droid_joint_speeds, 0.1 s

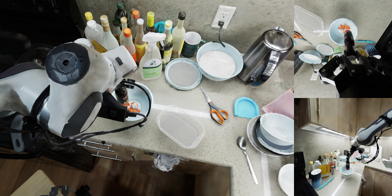R joints 16 -6 3 -137 12 158 -17, 558 201 258, 39 21 -90, -47 88 0, 34. Camera 364 -84 805, 35 29 -89, 65 -76 1

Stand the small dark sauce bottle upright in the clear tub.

[-0.10, 0.04, -0.15, 0.03, 0.08, -0.01, -0.17, 1.00]
